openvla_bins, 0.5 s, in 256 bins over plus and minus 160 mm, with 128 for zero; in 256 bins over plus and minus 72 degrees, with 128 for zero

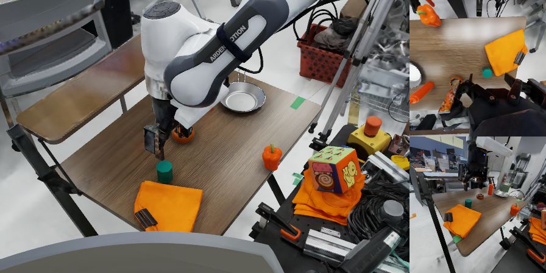R -72 25 1061, 1 73 68, -58 56 -59, 88. Camera 865, 0 -72 -69

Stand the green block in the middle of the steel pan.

125 137 139 128 128 128 255
